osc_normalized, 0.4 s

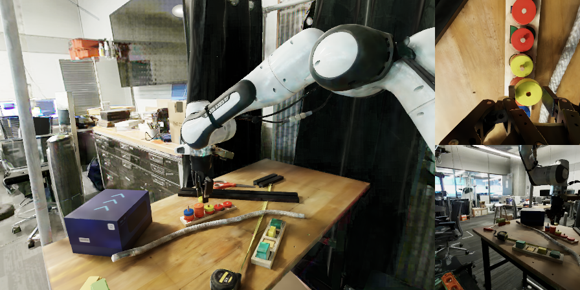R 699 -10 82, 1 -1 -100, -97 24 -1, 35. Camera 93 461 471, 71 -65 -25, -68 -73 -5

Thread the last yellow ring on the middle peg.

[-0.001, 0.001, 0.003, 0.000, 0.000, 0.000, 1.00]
